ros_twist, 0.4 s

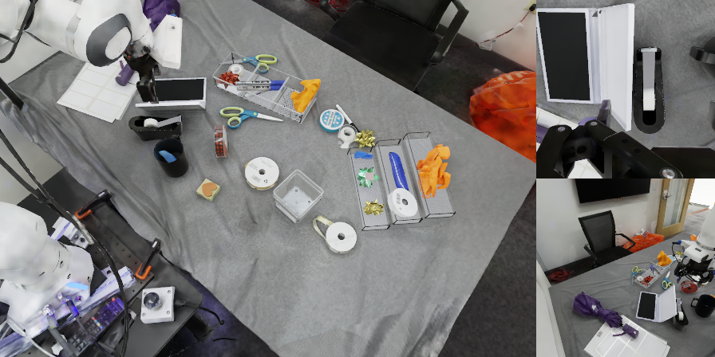R 482 140 214, 7 5 -100, -74 -67 -9, 88. Camera 166 -514 985, 35 29 -89, 64 -77 0

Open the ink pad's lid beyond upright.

finished: true
